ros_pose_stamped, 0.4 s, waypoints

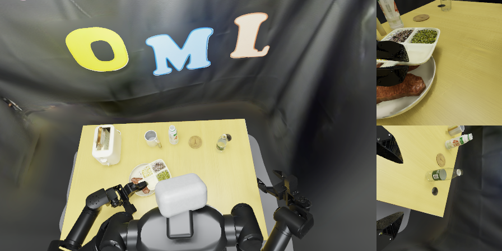R 270 -442 247, 77 31 -56, 37 -93 -1, 92. L 290 225 69, 38 -56 -74, -37 64 -67, 6. Camera -26 -30 1389, 47 -2 -88, -5 -100 -1
right_pose: {position: {x: 0.2705, y: -0.4416, z: 0.2474}, orientation: {x: -0.868, y: -0.167, z: -0.459, w: 0.093}}
right_gripper: {position: 0.0924}
left_pose: {position: {x: 0.2902, y: 0.2246, z: 0.0692}, orientation: {x: -0.249, y: 0.898, z: -0.343, w: 0.115}}
left_gripper: {position: 0.0056}

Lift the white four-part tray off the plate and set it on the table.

left_pose: {position: {x: 0.3255, y: 0.0678, z: 0.0694}, orientation: {x: -0.331, y: 0.871, z: -0.331, w: 0.147}}
left_gripper: {position: 0.0000}
